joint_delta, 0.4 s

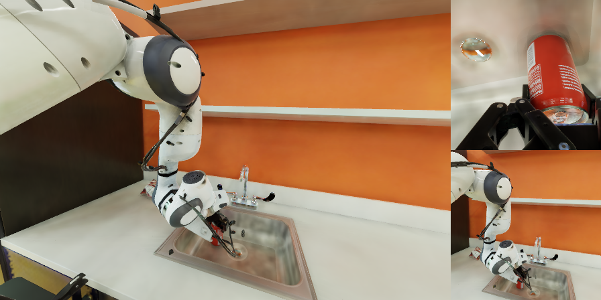R joints -22 48 10 -127 14 206 -19, 592 -158 -44, 48 -13 -87, 26 97 0, 58. Camera 18 -328 420, 95 26 -16, 27 -96 5

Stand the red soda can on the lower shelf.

R504441499468510472501459
